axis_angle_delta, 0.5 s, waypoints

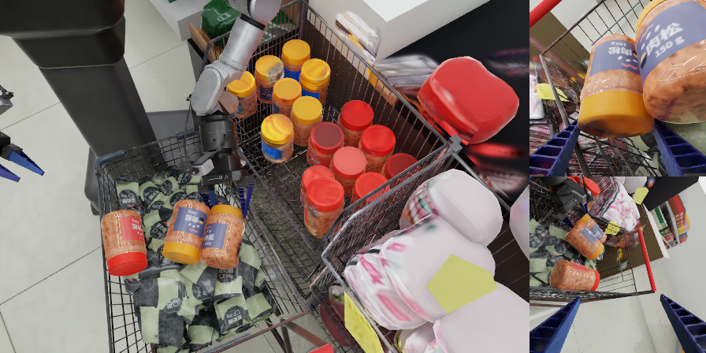R 317 -52 357, 45 83 -33, 57 1 82, 103. L 343 329 133, 91 3 -40, -20 -84 -50, 87. Camera 781 389 1142, -47 3 -88, 8 100 -1

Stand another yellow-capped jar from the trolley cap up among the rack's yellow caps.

right position: 0.0 0.0 0.0; rotation: -0.70 0.62 -0.34 0.1; gripper: 10.3
left position: 0.1 0.0 4.2; rotation: -0.98 -0.16 -0.12 0.3; gripper: 4.5
